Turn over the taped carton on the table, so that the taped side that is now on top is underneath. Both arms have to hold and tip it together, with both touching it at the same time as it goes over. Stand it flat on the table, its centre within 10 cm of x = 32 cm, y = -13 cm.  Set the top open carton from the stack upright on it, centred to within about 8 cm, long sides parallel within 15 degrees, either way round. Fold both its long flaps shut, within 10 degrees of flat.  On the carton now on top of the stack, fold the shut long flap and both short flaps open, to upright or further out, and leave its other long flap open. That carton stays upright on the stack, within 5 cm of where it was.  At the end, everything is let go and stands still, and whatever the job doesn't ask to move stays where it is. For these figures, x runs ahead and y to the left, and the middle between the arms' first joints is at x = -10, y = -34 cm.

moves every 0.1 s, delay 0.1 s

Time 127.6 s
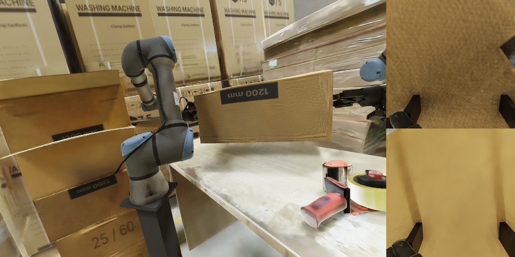C511 R637533432412500547458458420088 L523533491585506448470424442088

R509497508 L509497501497492494500
R505498504509498496500 L505499500506496493500
R501500501517499492500 L502500499515499491500
R499499500529500486500 L500500499527500486500
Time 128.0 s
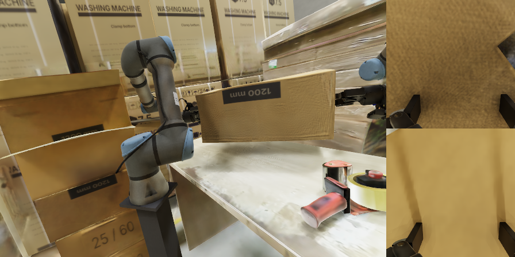C511 R639532434411500545458463417088 L525532492589500455469428438088

R499499500533500484500 L500500499532500483500
R499499500540500480500 L500500499539500480500
R499499500543499478500 L501500499542500479500
R499499500546500477500 L501500499545500478500
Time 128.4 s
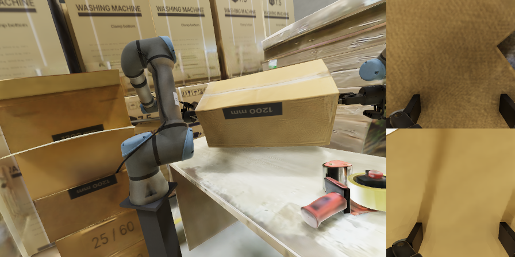C511 R640532434411500545456519412088 L525532492589500455456477413088

R499499500546500477500 L501500499545500477500
R499499500545500478500 L501499499545500477500
R499499501545500477500 L501500499544500477500
R499498501545499477500 L501500499544500478500
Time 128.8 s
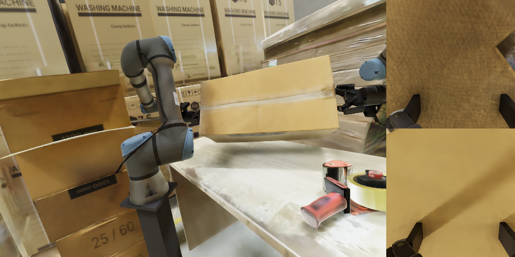C511 R640532434411500545470574440088 L525532492589500455459540418088

R499498500546499477500 L500500499545501477500
R499498500546499477500 L500500499545501477500
R499499500546500478500 L500500499545501477500
R499499500545500478500 L501500499544500478500
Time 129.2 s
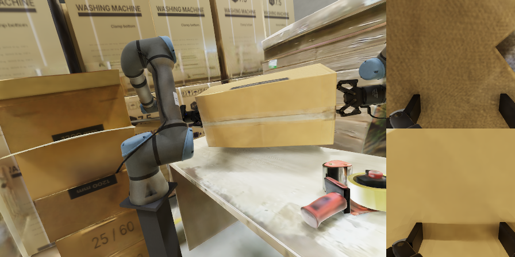C511 R640532434411501545497600493088 L525532492589500455478588457088

R499498501545500478500 L501500498544500478500
R498498501542500479500 L502500498541500479500
R498498501539500480500 L501500499538500480500
R498498500532500484500 L501500499531500484500
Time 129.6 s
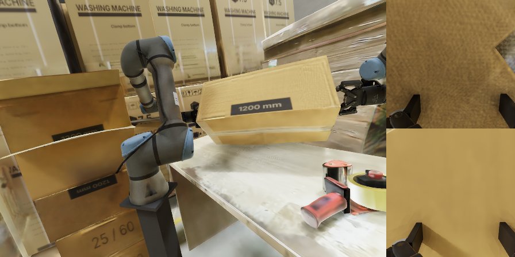C511 R639532434411501545523586545088 L525532491589500455505599509088

R499499500527500487500 L501500499526501487500
R495500503520500491500 L496502501519505492500
R490503506516500492500 L491504504517508495500
R487506507512500494500 L488508506513510498500
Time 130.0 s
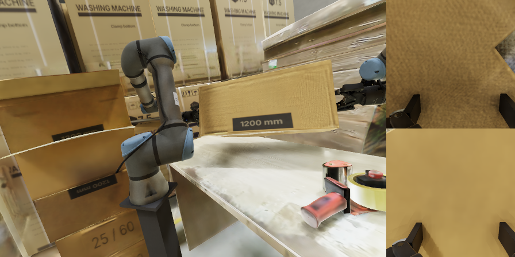C511 R639532434411500545533568565088 L524532492588501452517592534088

R488508508510500495500 L489509506511509499500
R488508508508500496500 L490510505509509500500
R491507505505500497500 L493507503506507500500
R491506505505500498500 L493508503505507501500
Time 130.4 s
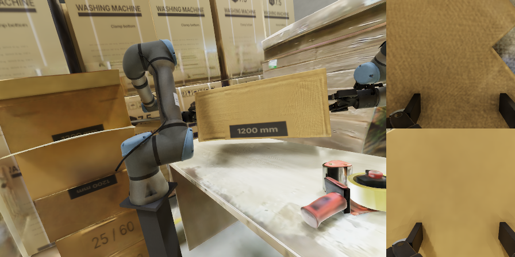C511 R634536437411501546538557573088 L519536494581508443523586546088

R491507506505499498500 L493509504506507502500
R488510507506499497500 L491512505507508502500
R489510507505500497500 L491512505507508502500
R492506505504500498500 L494508503504505501500
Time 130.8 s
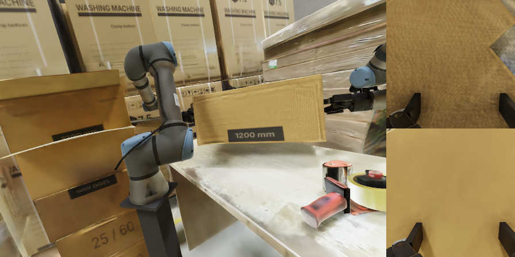C511 R631539439411501545539551576088 L516539496576515437526582550088

R492506505503500499500 L494507503504505502500
R491507505503500499500 L493508504504506502500
R489510507504500498500 L491511505506508503500
R489511507504500498500 L491512505506508503500
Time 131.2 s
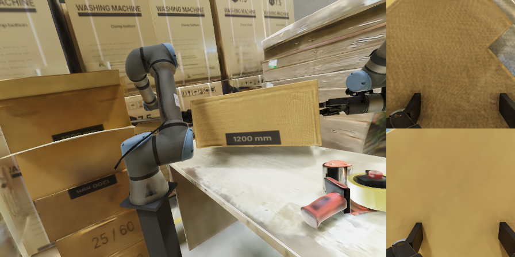C511 R629541440411501545540548578088 L513542498571521433527580553088

R491508506504500499500 L493510504504506502500
R491507506503500499500 L493510504503506502500
R491508505 L493510504503506503500
R489510506502500499500 L491511505504507504500
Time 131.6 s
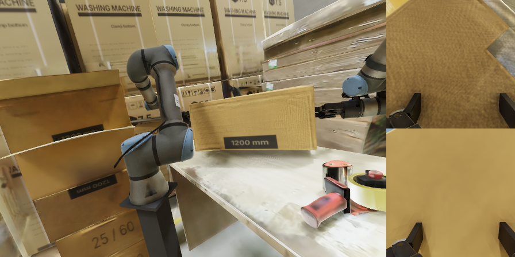C511 R626545442411500545541545580088 L510545500565527429529578556088

R490509506 L492511505504506504500
R491508506502500499500 L494509504503505503500
R492507505 L495508503502505503500
R492506505 L495507503501505503500
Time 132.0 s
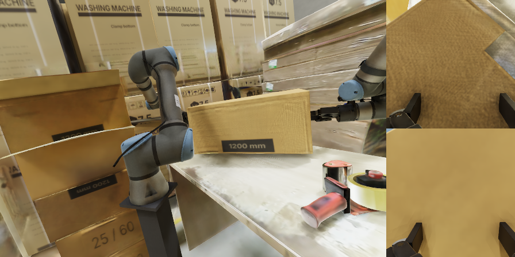C511 R623549444411501546541543580088 L506549502557534426529576558088

R493506505 L496507503501505503500
R493505505 L496507503501504503500
R493505504 L497506502501504503500
R494504503 L497506502500503502500
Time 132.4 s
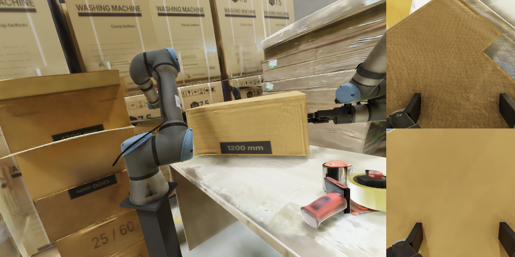C511 R621551445411501546541543580088 L504552503552538423529576558088

R494504504 L498505501500503502500
R495503504 L498505501
R495502503 L498504501500503502500
R496502503 L499504501
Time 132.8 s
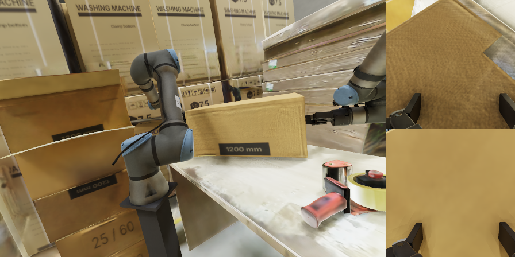C511 R620553446411501546541543580088 L503553504549540422529576557088

R495502503 L499503501500502502500
R496502503 L499503500500502501500
R496501502 L499503501
R497501502 L500503500500502501500
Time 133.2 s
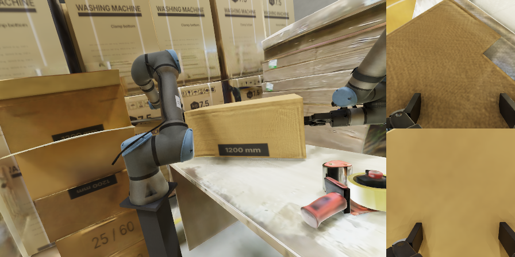C511 R619554447411501546541543580088 L502554505546541421529577557088

R496501502 L500502500
R496501502 L501502500
R496500502 L501502500500501500500
R497500502 L500503500500501501500
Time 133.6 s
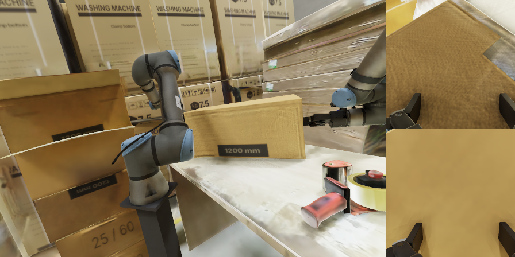C511 R618554447411501546542543580088 L501555505544542421529577557088

R497501502 L500503500
R497501502 L501502500500501501500
R497501502 L502502500
R497501502 L501503499
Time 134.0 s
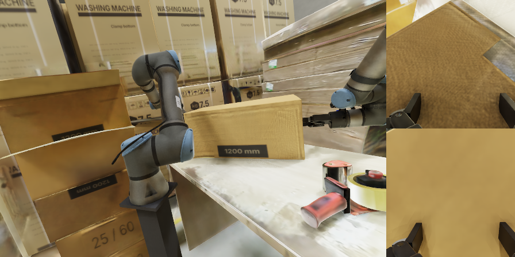C511 R618555447411501546542543580088 L501555505543543421529576558088

R498501502 L501503499
R498502502 L501504499500501500500
R498501501 L501503499
R498500501 L502503499
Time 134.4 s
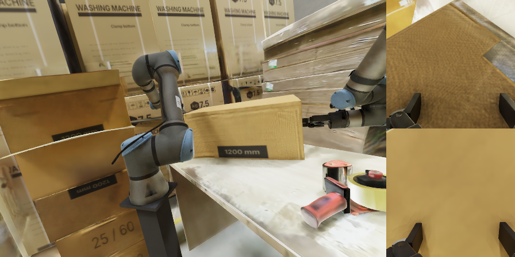C511 R617556448411501546541543580088 L500556506542544421529576558088

R498499501 L503501499
L503501499
R499499500 L503501499
L502501499
L502501499
L502501499
L503501499
L503501499
L503501499
R498499501 L502501498
L502501498
R502499499 L499500500
R505499497 L496499502
R514492493 L491482509
R521486489 L487465515
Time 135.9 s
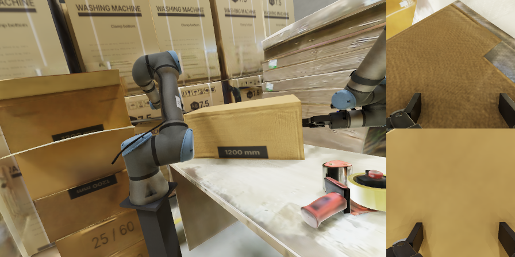C511 R619556447411501545541543580087 L500556506542544420530576558088

R525471487 L492441518
R524461488 L498429516
R519455484502500499500 L503420515499498502500
R514457481504500499500 L503421514498497504500
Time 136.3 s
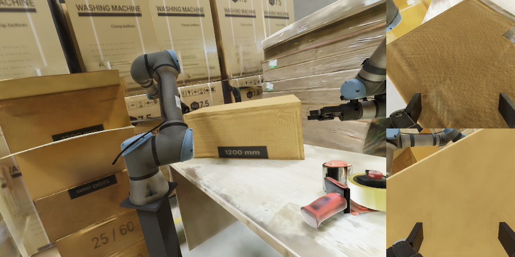C511 R628543442411501545541542581087 L497531513542544420529577557088

R502465472507500497500 L501435507493487513500
R494472467509501496500 L498450501489479521500
R488477462511501494500 L496461496485472526500
R488477463511501494500 L496461496486473526500
